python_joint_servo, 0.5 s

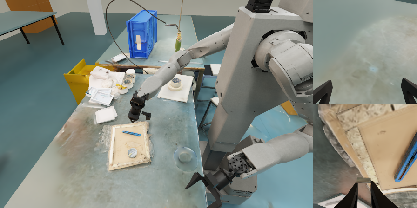R joints -56 -14 80 71 55 24 72, 641 74 65, 28 -5 -96, 8 100 -3, 17. L joints -44 -1 32 -129 25 21 -10, 284 523 151, 77 52 -38, 56 -83 0, 89. Camera 412 736 819, 8 -74 -67, -99 -11 0
right.servo_j([-0.977, -0.240, 1.404, 1.245, 0.961, 0.416, 1.264])
right.gripper.move(0.017)
left.servo_j([-0.776, -0.013, 0.556, -2.244, 0.432, 0.362, -0.171])
left.gripper.move(0.089)

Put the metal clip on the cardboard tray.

right.servo_j([-1.009, -0.041, 1.419, 1.009, 1.041, 0.509, 1.134])
right.gripper.move(0.013)
